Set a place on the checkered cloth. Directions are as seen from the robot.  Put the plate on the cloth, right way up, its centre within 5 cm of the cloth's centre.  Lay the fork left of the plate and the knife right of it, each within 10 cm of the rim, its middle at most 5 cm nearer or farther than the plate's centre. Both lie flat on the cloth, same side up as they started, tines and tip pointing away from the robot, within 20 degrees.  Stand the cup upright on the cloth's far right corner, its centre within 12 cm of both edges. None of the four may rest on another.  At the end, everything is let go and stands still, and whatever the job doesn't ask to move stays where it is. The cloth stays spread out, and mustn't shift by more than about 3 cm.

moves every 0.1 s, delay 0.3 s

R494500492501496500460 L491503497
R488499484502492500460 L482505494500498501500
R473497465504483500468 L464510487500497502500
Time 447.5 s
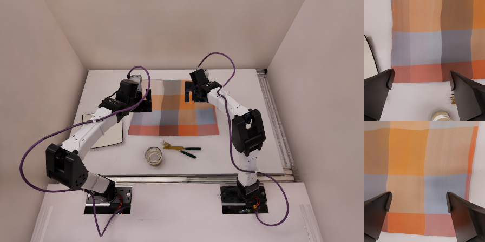C560 R518712409492578562600507504083 L449694386509569572600493494082

R457485451509474501495 L450508484503496502500
R440472438514464504500 L436506480505496503500
R431465433517459507500 L430506479507496503500
R429467431517457508500 L434506481507498504500
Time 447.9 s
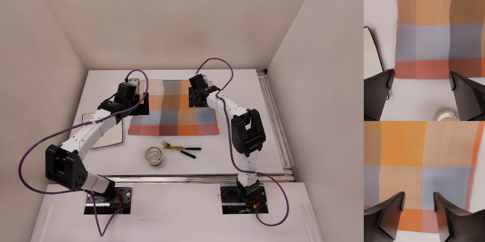C560 R517719402491582557599504510042 L442699383505572569600495498082

R429473430516456509500 L440508484506500504500
R430477428515456509500 L456504490505502504500
R431479426515456510500 L468501495505504503500
R434477430514459511500 L486497501505505502500
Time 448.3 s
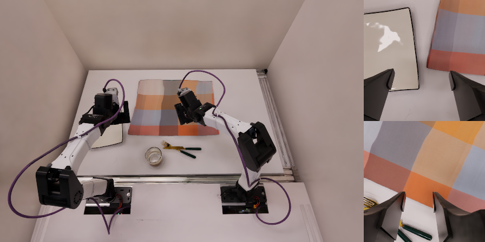C560 R499715379467576555588505547041 L418704375495572569600498509082

R437476433513461512500 L496494504506506501500
R448476448511468511500 L502492505506505501500
R458478459509475511500 L503492505505505500500
R473480476507484509500 L502491505505503500500
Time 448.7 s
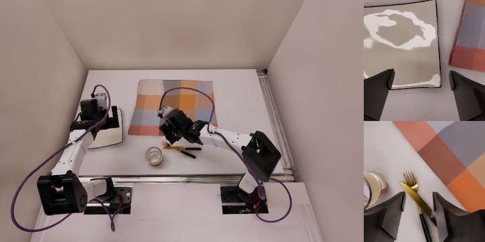C560 R480715356443571542561503579041 L407708371492572569599501511082

R483482488505490507500 L501492505505503500500
R489484494504494506500 L500492505504502500500
R492485496504496505500 L500494503503501500500
R492485497504496505500 L500498502
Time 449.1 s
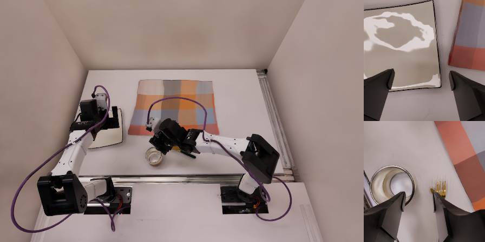C560 R470713345431565531542502591041 L408707372494571570600500508082

R492485497504497505500
R493486497503497505500
R494488497502498504500
R497492498501499503500
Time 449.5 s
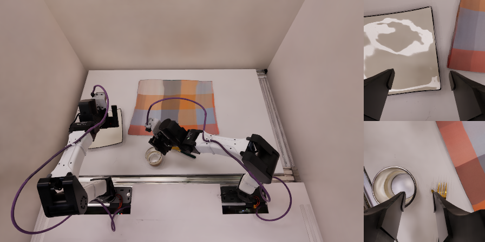C560 R469712344430564530540501592041 L408705373495569573600500507082

R499497499
hold
R501502500
R501503500
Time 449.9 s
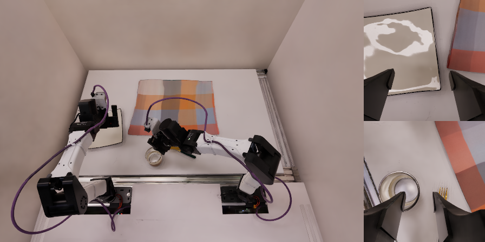C560 R467709344426561530538500593041 L408705373495568573600500507082

R501503500
R501503500
R501503500
R501503500
R501502500
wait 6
R496510500
R491519500
R489527500
R487533500
R490532501
R492526502
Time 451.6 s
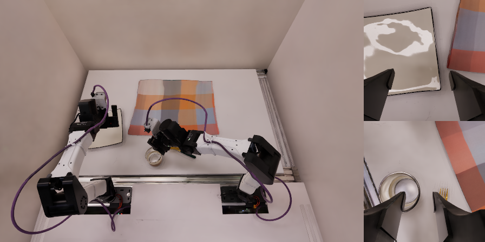C560 R467710343426560530538500593041 L408705373495568573600500507082

R493522503
R493520503
R493514503
R494509503
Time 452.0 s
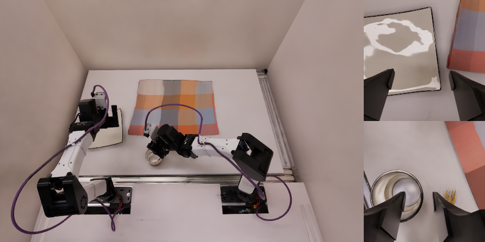C560 R466720343427562528537501593041 L408705373495568573600500507082

R495503502501501502460
R496503502501501501460
R498505501500501500473
R500507501500501499494
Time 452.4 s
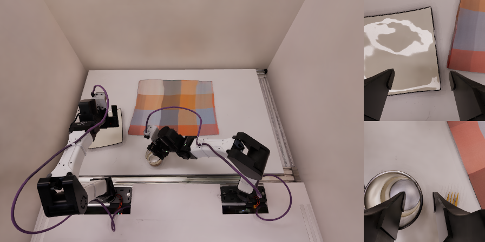C560 R465723343426561529537501593034 L408706373495569573600500507082

R500507501500501499494
R500507501500501498494
R502498500
R503490500
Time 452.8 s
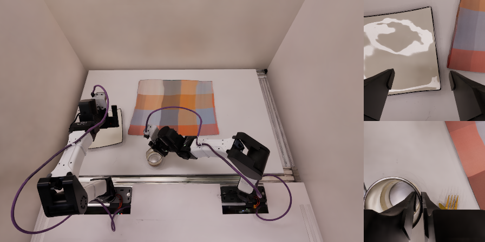C560 R464723343425559529537501593006 L408706373495569573600500507082

R503475500500500497494
R503461500
R502452500
R499442501
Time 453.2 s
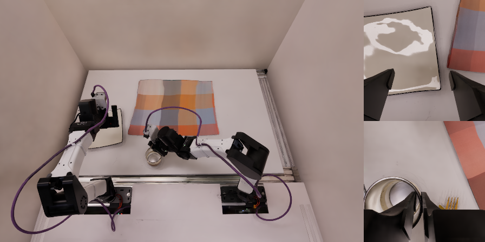C560 R463723343425559529537501593006 L408706373495569572600500507082

R497446502503500505494
R496456502503500505494
R497467502503500505494
R496471503503500504494
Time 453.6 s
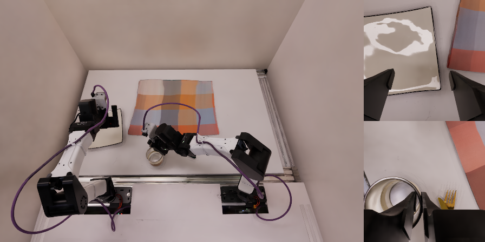C560 R465718343429565528538501593006 L408706373495569572600500507082

R494469504503500506494
R493468504503500506494
R493469504503500507494
R495476503503500506494
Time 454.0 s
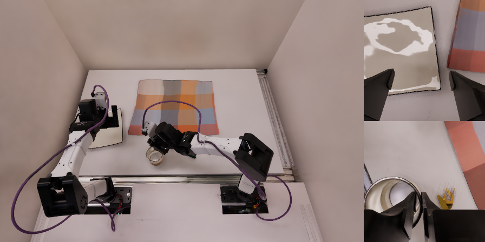C560 R466716342430566528538501593006 L408706373495569572600500507082

R498487501502500503494
hold
R499504501
R499504501
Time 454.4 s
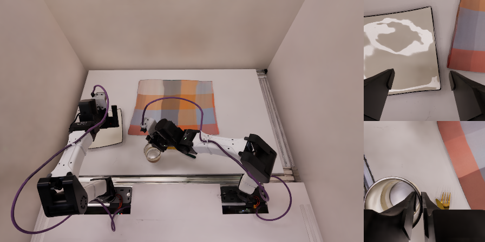C560 R464708343426561530538501593006 L408706373495569572600500507082

R499504500
R499504501
R499505500
R499505500
R500505500
R500504500
R500503500
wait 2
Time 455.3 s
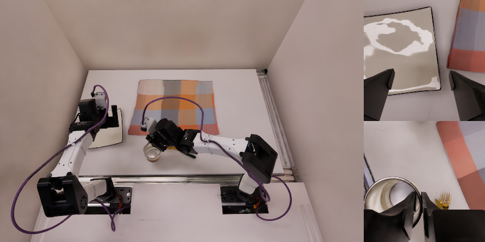C560 R464708343426560530538500593006 L408705373495569573600500507082

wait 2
R505500508500501500494
R511500517500503500494
R522500534500508501494
R532500549500512501494
R544499565500516502494
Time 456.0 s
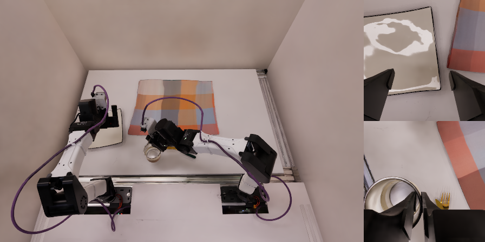C560 R464708343427561530538500593006 L408705373495569573600500507082

R550499569500516502494
R552499570501516503494
R552499570501516503494
R550499570501515503494
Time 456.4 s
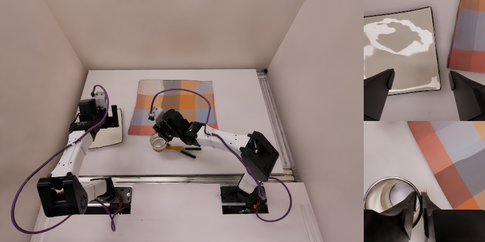C560 R473708359432561541551499586006 L408705373495569573600500507082

R548500571500515502494
R545498573501515503494
R545494574502515503494
R547493574502516503494 L502501495501499503460
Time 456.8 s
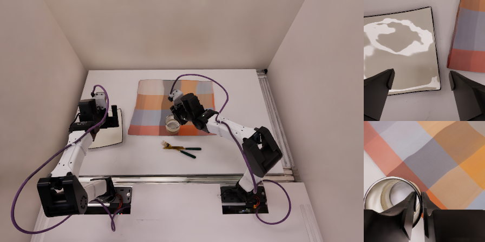C560 R492708383441559555568499573006 L408705373495569573600500507082

R547494574502516503494 L505502491502498505460
R548495574502516503494 L508504483503496510465
R550497573501516503494 L512506475504495514493
R551498571500517502494 L511508471504492518500
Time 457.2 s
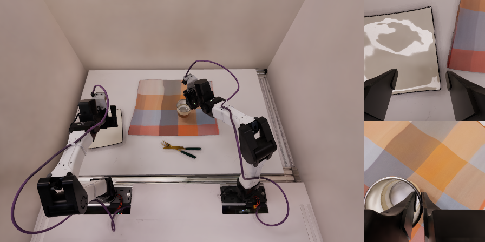C560 R507708406453558566581499559006 L408705373494569573600501507058

R552499570500518502494 L508508471504489520500
R549501563499518502494 L503510470502486521500
R547503558498517502494 L499513468501484522500
R541510546496515501494 L496516466499482524500
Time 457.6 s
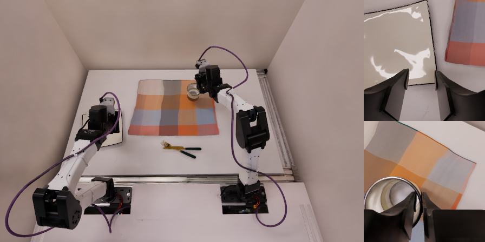C560 R522707431464554576590498544006 L415706366487565575599513506037

R536516537495513501494 L494517463498481526500
R527526522492510500494 L492518465497480526500
R519534512491507500494 L489517466497480526500
R513533503491505500494 L487511472499482523500
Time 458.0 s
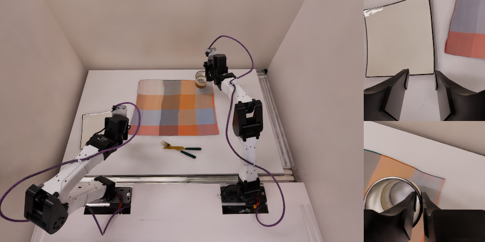C560 R534707451475552582595498530006 L421708359472559576595530512037

R510529498492504501494 L488504477501484520500
R509521497493504501494 L487501483502487517500
R509514499495503501494 L487500486502490514500
R509508499497503501494 L486496490502493511500
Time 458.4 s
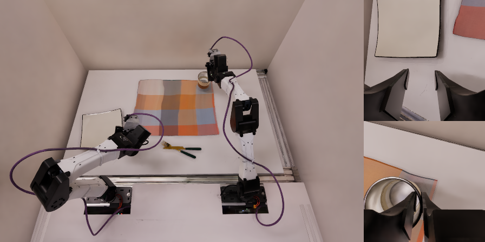C560 R538717455480557580597498526006 L424715351451556567584550519037

R509505499498503501494 L487493493502496509500
R509502499498503501494 L489492495502498507500
R509502499498503501494 L490492496502499507500
R509502499498503501494 L491493497501500507500
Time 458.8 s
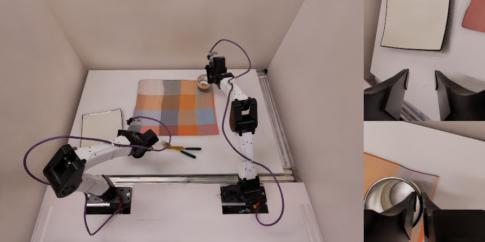C560 R538721455480560578597499525006 L423718348441552561578557527037

R509502499498503502494 L491493497501500507500
R508502499498502501494 L492494497501501507500
R505501499 L495496498501501505500
R502501499 L496498499500500503500
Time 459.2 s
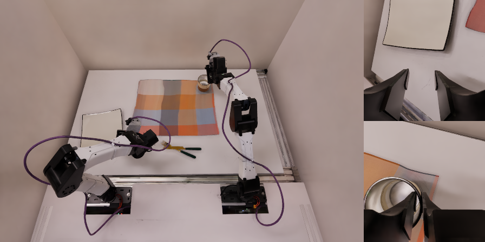C560 R538721455481560578597499525006 L422717348439551561577557529037

L497501499
L498502499
R499498501 L499502499
R497498501 L499502499
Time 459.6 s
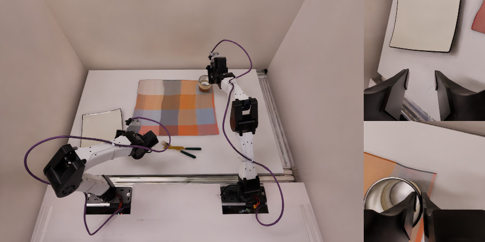C560 R540722454482562577597500523006 L421715347437547562574560529037

R497499500 L499502499
R497499500 L499502499
R498500500 L500502499
R498500500 L500502499
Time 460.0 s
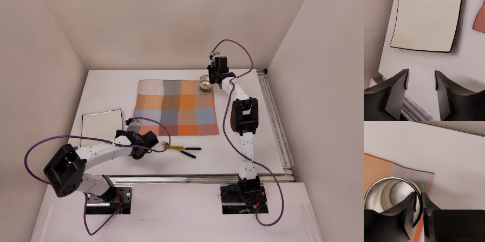C560 R541721454482561577597500523006 L421715347437547562574561529037

R498500500 L500502499
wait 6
R499500500500500500530 L500505501496503504500
R498500500500500500530 L500510502493506509500
R498500500500500500527 L499518504487511518500
L498523506482515524500
L498525509479518529500
L499524512479520530500
R501490500502500501500 L501522514481519528500
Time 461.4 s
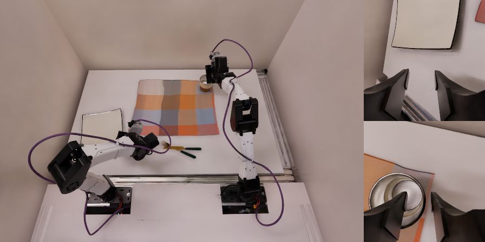C560 R541721455482561577597500523035 L420720346435546560569570520037

R501478500504500501500 L501521514484517524500
R500462497507499502500 L503517514491513516500
R500446494509499502500 L503514514496509509500
R497446480508494502500 L500509516501506505500
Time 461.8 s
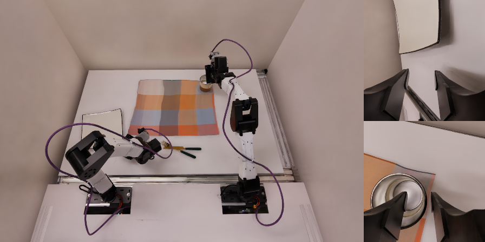C560 R540721455482561577597500523035 L417730347432542559547588491037

R494451467507490502500 L496506518503503503500
R489471450503483501500 L491502520504502503500
R485487441501479500500 L490502521504501501500
R480501430499473498500 L491501521504501500500
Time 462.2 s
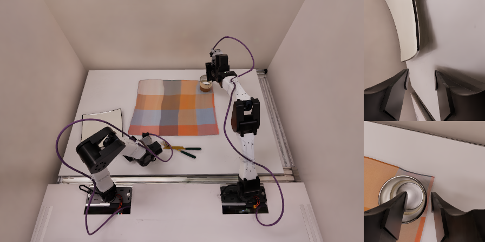C560 R540714453480557580597500524035 L417735349433540562536591480037

R477505423498470498500 L493501521504502498500
R472505414498465497500 L494501522504502497500
R470503407499463498500 L494501523504502496500
R470505401499460497500 L495501524504502495500
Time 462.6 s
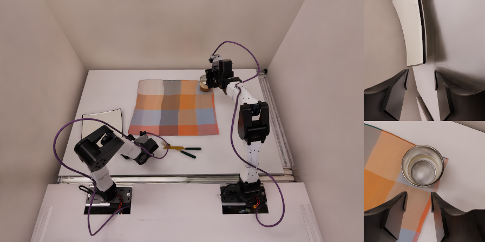C560 R537712436467559574592501540035 L411735352430534563529594482037

R470509398499460497500 L496501524504503495500
R471513396498459496500 L499501522504503494500
R473519392496459495500 L500501520504504495500
R475523389495459494500 L503502517503504495500
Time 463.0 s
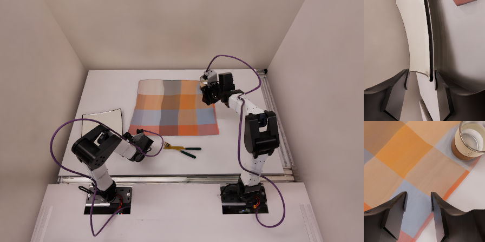C560 R529714411447563558574501567035 L407735356428531562527595483037

R477524387494460494500 L504502513502503496500
R481524392494462494500 L506502511502503496464
R484523397494465494500 L505502509502502496464
R490521415494471495500 L504500509502501496475
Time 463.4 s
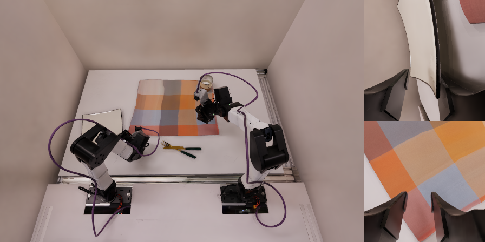C560 R519717383433566535545498589035 L405735359429531563528595485037

R495519429494477495500 L504499508504500496495
R501515452494486496500 L504498508505500496495
R506512467494492497500 L504498508505500496495
R509510476494495498500 L504492507505500497495
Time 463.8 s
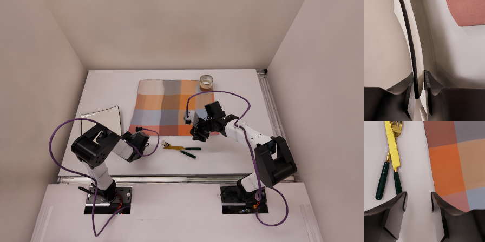C560 R511721359430570512514497599035 L405736360431533564528594481006

R509510479494497499500 L504487506504501498495
R509510479494497499500 L504476505503501501495
R509509480494498499500 L504466505503502503495
R507507483494498499500 L503456504502501506495
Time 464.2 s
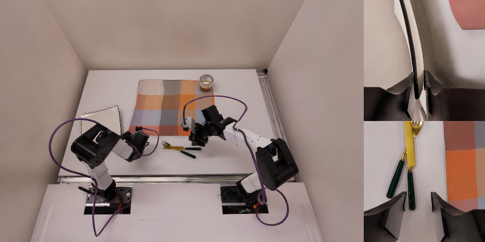C560 R509722354430571507506496600035 L405736360431533564528594482006

R504503489496498500500 L500448502502500511495
R502502495 L496447500501498514495
R502502498 L494449498501498516495
L494459496501497516495
